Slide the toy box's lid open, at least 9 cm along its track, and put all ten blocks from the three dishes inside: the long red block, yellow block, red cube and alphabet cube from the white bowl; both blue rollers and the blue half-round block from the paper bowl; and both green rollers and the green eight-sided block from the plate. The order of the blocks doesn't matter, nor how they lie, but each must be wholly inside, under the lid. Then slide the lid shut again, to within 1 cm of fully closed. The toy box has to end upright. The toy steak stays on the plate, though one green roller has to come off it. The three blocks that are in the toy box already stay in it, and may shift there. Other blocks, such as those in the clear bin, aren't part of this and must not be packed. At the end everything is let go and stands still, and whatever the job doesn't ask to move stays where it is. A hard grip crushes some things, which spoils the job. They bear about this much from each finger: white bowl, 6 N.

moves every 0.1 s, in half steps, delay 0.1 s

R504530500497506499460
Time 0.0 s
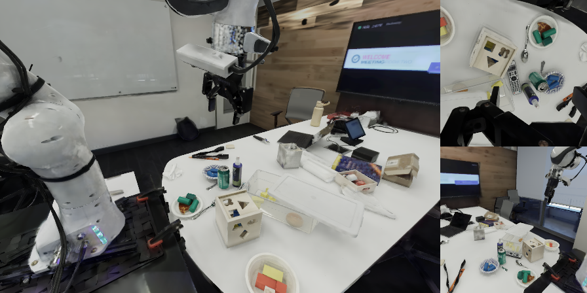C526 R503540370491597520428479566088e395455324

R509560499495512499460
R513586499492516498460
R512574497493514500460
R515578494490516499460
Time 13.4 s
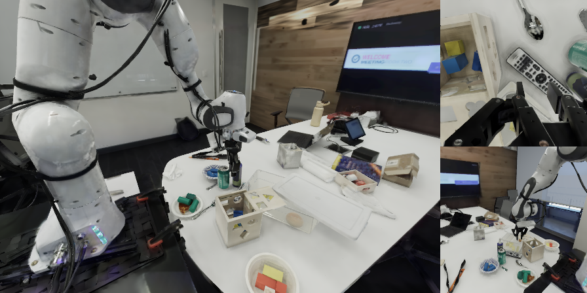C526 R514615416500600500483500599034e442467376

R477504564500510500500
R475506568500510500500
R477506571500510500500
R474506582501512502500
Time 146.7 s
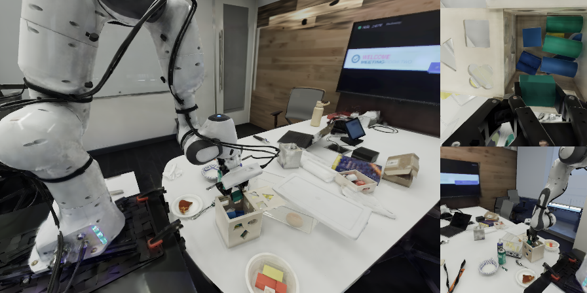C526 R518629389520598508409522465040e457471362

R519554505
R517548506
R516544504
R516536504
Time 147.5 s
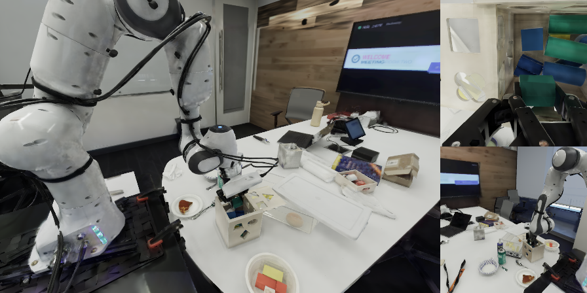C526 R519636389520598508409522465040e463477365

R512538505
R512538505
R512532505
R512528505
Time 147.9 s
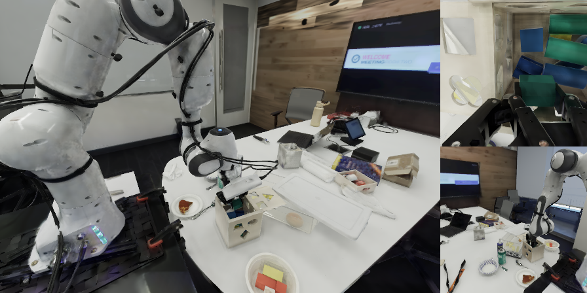C526 R519639389520598508409522465040e464479365

R512522505
R512518505
R512518505
R512518505
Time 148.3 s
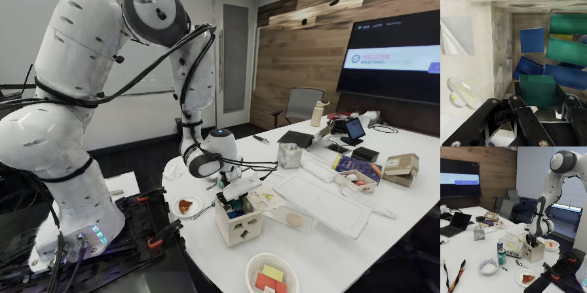C526 R519639389520598508409522465040e465480366

R509518504
R506514503
R504508500
hold
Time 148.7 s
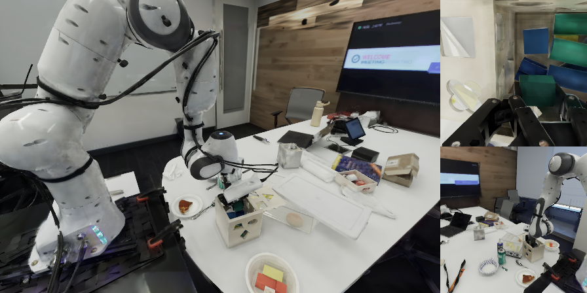C526 R520642390521597508409523465040e467482366

hold
R499496498
R499496498
R499496498
R499496498
R499496498
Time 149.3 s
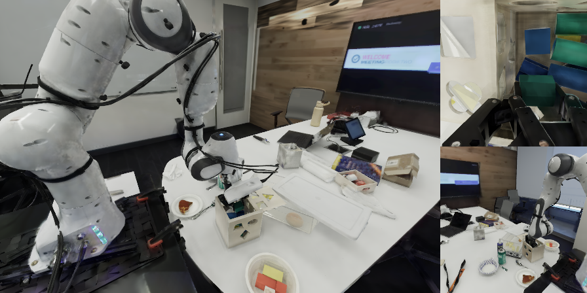C526 R520642390521597508409523464040e467483367

R499496498
R499496498
R499496498
R497496499
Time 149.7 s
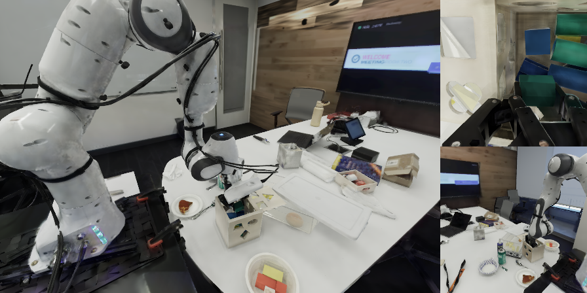C526 R520642390521597508409523465040e467483367

R497496499
R497496499
R497496499
R497496499
R497496499
R496498498
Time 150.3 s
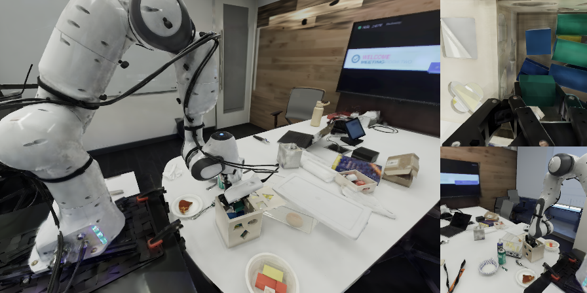C526 R521642390521597508409523465040e467482366

R496500498
R497500499
hold
hold
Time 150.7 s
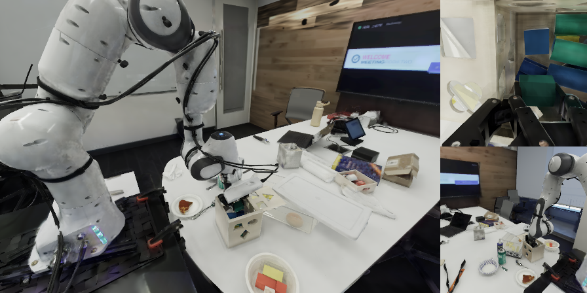C526 R520641390521597508409523465040e467482366

hold
R500500500500500500514
R500500500500500500507
R500500500500500500507
hold
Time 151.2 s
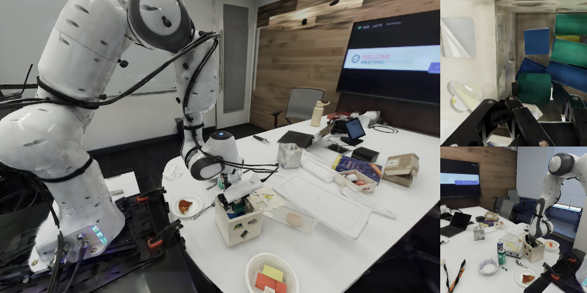C526 R520641390521597508409523465047e467482366

hold
hold
hold
hold
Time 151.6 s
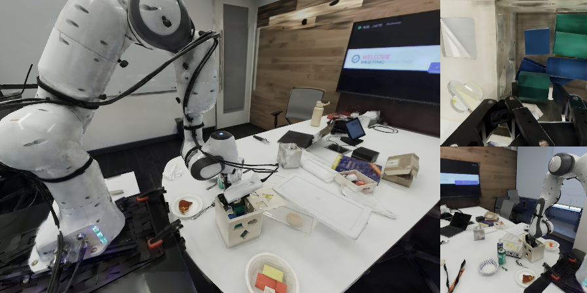C526 R520641389521597508409523465047e465480366

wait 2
R491478496
R482454492
R482414492
R484380493
R496372481499506503500
R502376468499510503500
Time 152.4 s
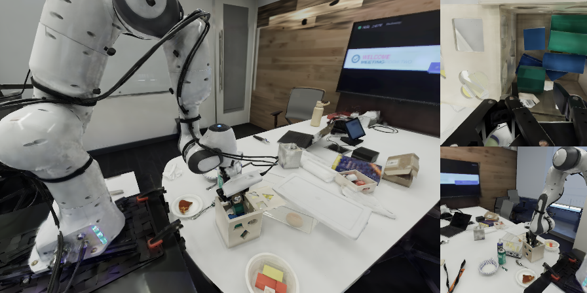C526 R519630389521597508409523465047e459473362

R512410442500524507500
R521444421500534512500
R530474408501542513500
R538492406501544513500
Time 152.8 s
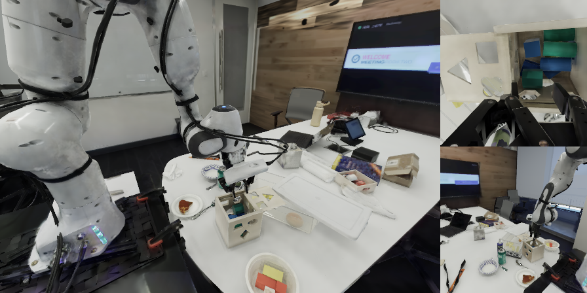C526 R522618379519598505404519478047e450465356

R535500433502536511500
R539506440502536511500
R542508441503538512500
R539510452502532511500
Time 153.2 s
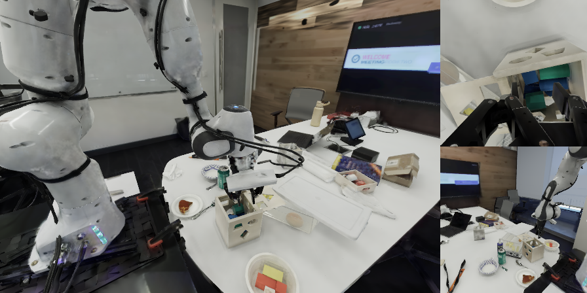C526 R526617367514599502401514496047e449464352

R544518444502534511500
R547528438503538512500
R541530451503532510500
R545540446503530510500
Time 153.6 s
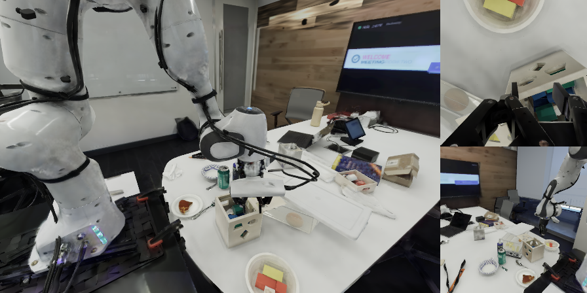C526 R530617357509600500401509513047e452465350

R545548442502526508500
R545552442502524508500
R547560438502524508500
R548568435502524508500
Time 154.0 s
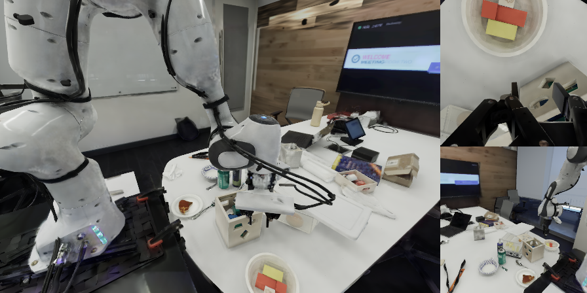C526 R533621347506600499403506525047e457468347

R548570440502522508500
R540560458504516507500
R538556466503514505500
R533552474503512505500
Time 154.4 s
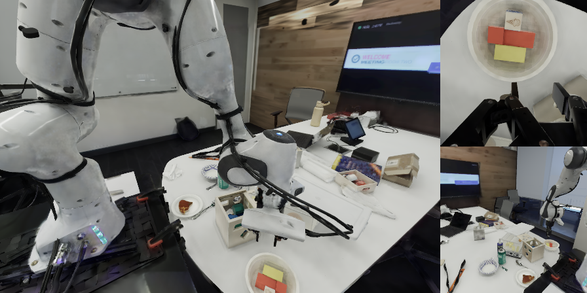C526 R537628337503600498406503534047e463473345

R532548479503512505500
R528544481505510504500
R528540484504510502500
R525536488504508502500
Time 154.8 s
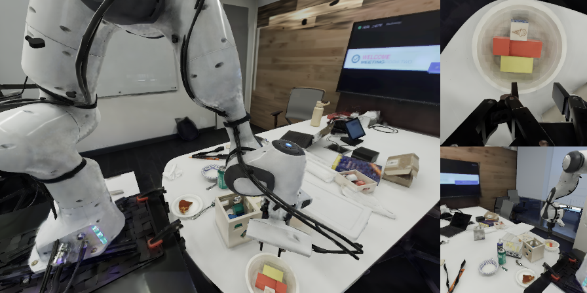C526 R539631333501600498407502538047e467477344

R523534491504508502500
R522532494504506502500
R519532493504506502500
R519532493504506502500
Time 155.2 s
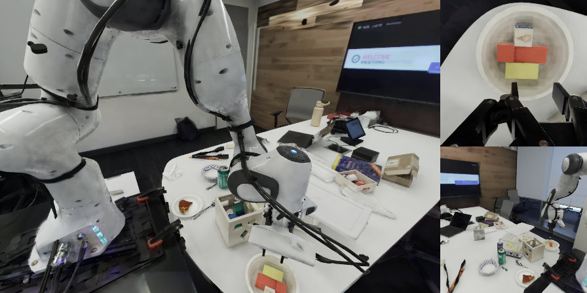C526 R541633331501600498408501540047e469479343

R517528497504506502500
R517524502
R515522505
R514520508
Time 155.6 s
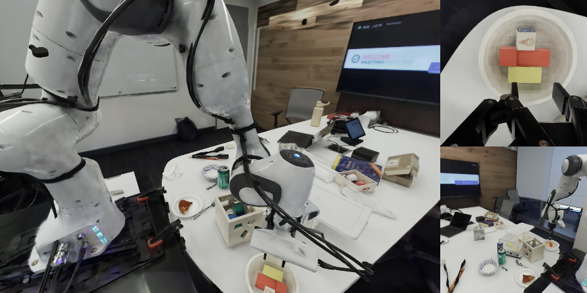C526 R541635329500600499409501541047e470480342

R513520506
R511520507
R511518507
R508514507
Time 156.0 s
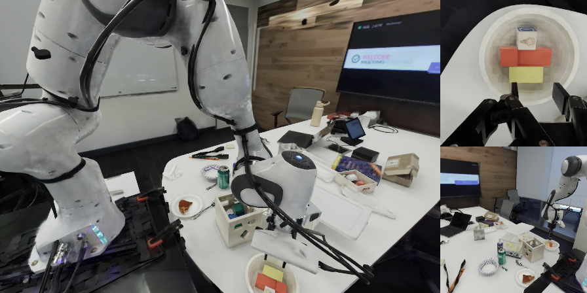C526 R542636329500600499410500543047e471481342

R507508508
R504502507
R500498504
R498494501
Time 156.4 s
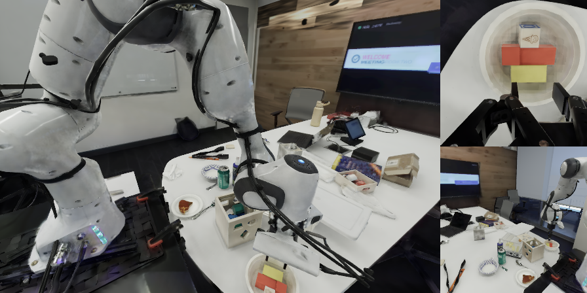C526 R543638330499600500410499543047e472483342

R497494499
R497494499
R497494499
R497494499
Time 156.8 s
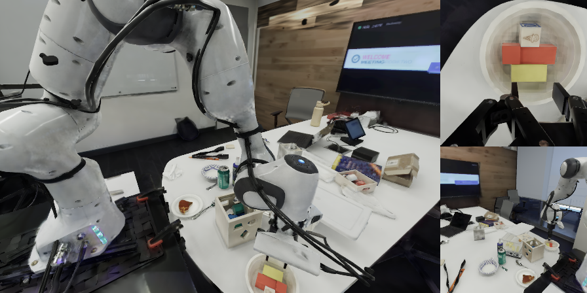C526 R543637330500600500409500542047e472483342

R497494499
R496496500
R496496500
R496496500
R496496500
R496496500
R495498499
R496498500
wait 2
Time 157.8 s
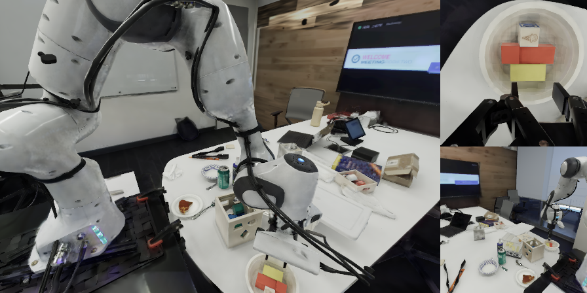C526 R543637330499600500409499542047e472482342

hold
hold
R505532501499498498527
R510556501499498498527
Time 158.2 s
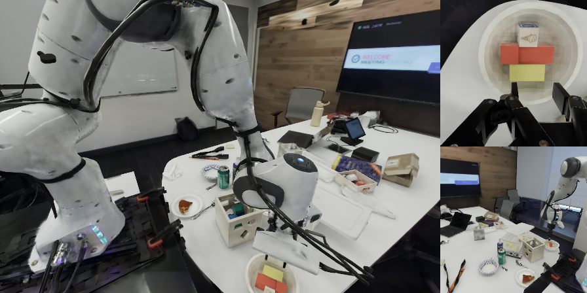C526 R542637331499600500409499542051e472483342

R511560503499498498523
R515574503499498498514
R519574501501498497505
R522568499
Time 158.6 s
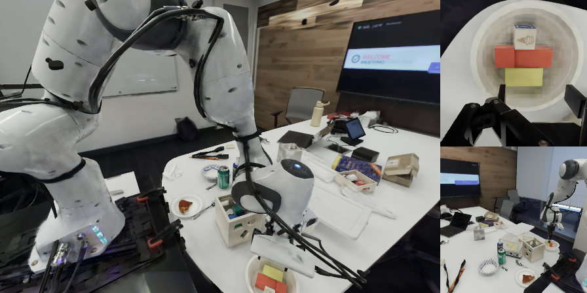C526 R541643331498600500409498541074e474486342

R522562499
R523556496
R522544499
R522540499
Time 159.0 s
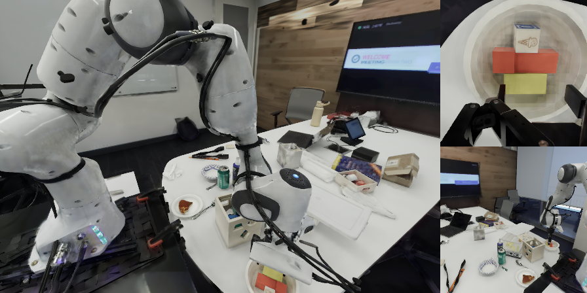C526 R541649331498600500409498541074e477490342

R521538500
R520538498
R518540499
R518542499
